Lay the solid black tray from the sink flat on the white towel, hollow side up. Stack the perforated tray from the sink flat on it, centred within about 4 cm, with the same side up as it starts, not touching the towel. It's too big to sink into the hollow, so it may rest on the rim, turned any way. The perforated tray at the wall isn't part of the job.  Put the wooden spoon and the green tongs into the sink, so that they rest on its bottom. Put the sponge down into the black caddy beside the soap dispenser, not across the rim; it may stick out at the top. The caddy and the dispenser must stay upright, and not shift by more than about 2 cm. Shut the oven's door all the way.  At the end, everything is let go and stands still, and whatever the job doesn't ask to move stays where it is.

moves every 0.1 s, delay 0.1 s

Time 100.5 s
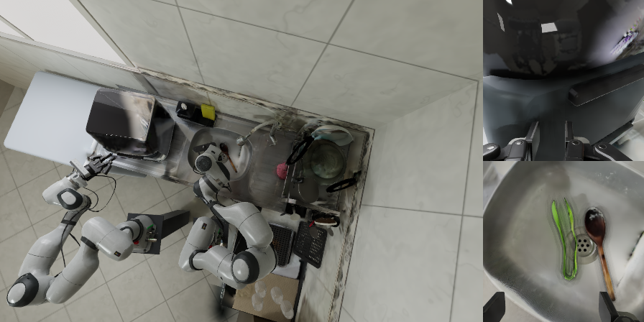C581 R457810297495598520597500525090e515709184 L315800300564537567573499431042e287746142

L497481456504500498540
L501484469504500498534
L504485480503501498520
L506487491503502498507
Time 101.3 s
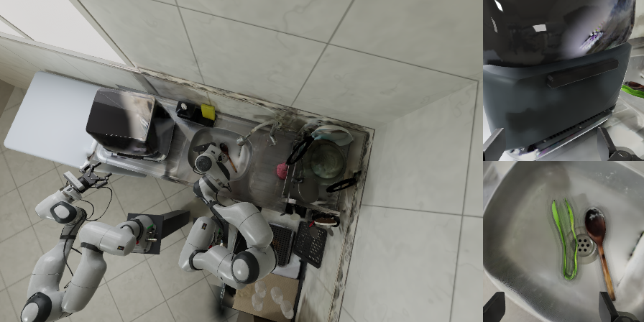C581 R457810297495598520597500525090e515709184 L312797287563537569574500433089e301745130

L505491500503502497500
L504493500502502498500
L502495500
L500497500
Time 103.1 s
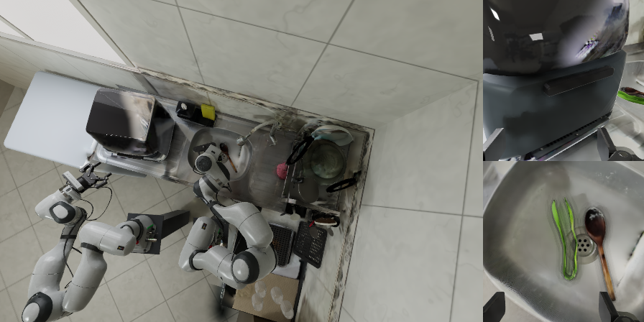C581 R457810297495598520597500525090e515709184 L313795287565534568573500431089e301746129

hold
hold
hold
hold
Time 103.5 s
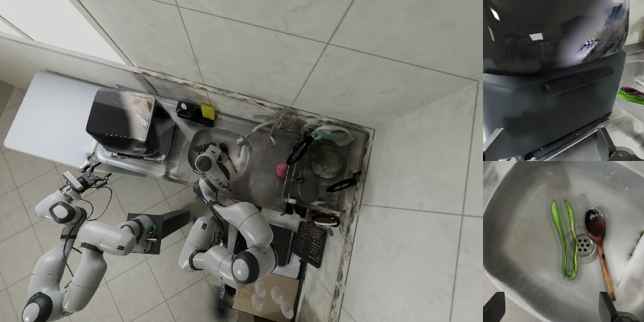C581 R457810297495598520597500525090e515709184 L313795287565534568573500431089e301746129

done
